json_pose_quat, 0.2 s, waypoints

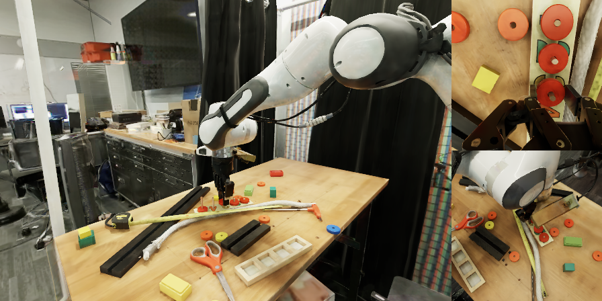R 697 -25 37, 1 0 -100, -94 35 -1, 36. Camera 130 478 406, 71 -66 -24, -69 -73 -4
{"arm": {"position": [0.697, -0.025, 0.037], "rotation": [0.003, -0.571, 0.821, -0.003], "gripper": 0.036}}

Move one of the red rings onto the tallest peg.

{"arm": {"position": [0.690, -0.022, 0.079], "rotation": [-0.004, -0.572, 0.821, 0.002], "gripper": 0.016}}
